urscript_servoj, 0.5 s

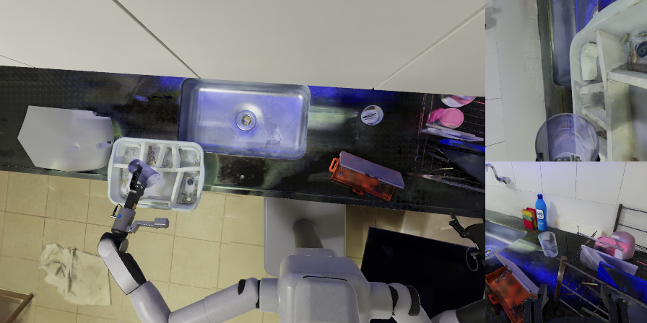R joints -50 30 91 -124 53 43 65, 260 -427 387, 89 37 -26, 39 -92 0, 70. L joints -79 114 88 -77 2 -49 -17, 364 628 300, 87 -18 -47, -46 10 -88, 65. Camera 436 117 1442, -2 12 -99, -1 -99 -12
servoj([-0.8658, 0.5273, 1.5910, -2.1635, 0.9311, 0.7487, 1.1414]) # right
rq_move(0) # right
servoj([-1.3786, 1.9923, 1.5391, -1.3425, 0.0418, -0.8599, -0.3032]) # left
rq_move(21) # left

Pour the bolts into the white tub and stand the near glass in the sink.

servoj([-1.3848, 1.9935, 1.5363, -1.3452, 0.0399, -0.8606, -0.2979]) # left
rq_move(171) # left
